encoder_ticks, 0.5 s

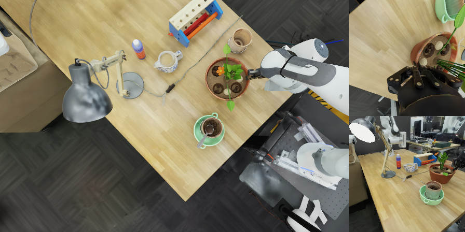R joints 26 19 -39 -141 70 151 -29, 476 -105 109, 25 23 -94, 69 64 34, 7. Camera 578 331 1051, 6 -7 -100, -77 -64 0
2343,2261,1609,442,2847,3765,1723,7

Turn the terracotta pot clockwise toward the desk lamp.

2345,2256,1605,439,2841,3763,1722,20
